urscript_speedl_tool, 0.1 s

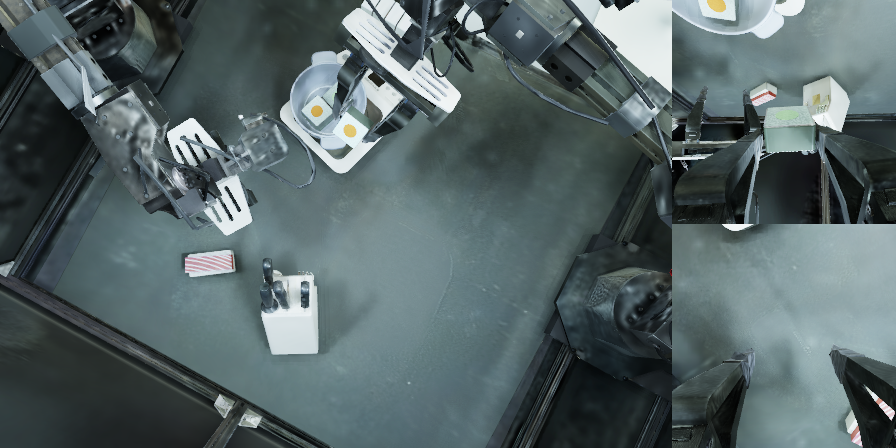R -154 679 135, 13 95 28, 47 18 -86, 58. L 24 561 174, -43 82 -39, 79 12 -61, 36. Camera 778, 0 100 9, 100 0 0

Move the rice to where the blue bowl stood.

speedl(in_tool([-0.082, 0.037, -0.030, -0.11, 0.26, 0.10]), a=5) # right
rq_move(20) # right
speedl(in_tool([0.057, -0.041, 0.005, -0.01, -0.01, 0.08]), a=5) # left
rq_move(255) # left
